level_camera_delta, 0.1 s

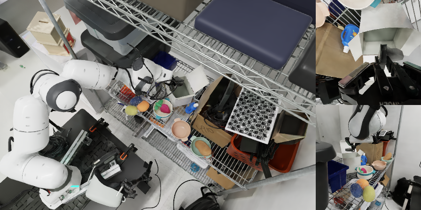R 90 1036 660, 58 80 19, -28 -2 96, 21. Camera 1251, -2 89 45, 100 2 0

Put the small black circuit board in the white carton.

R508512514498501497479
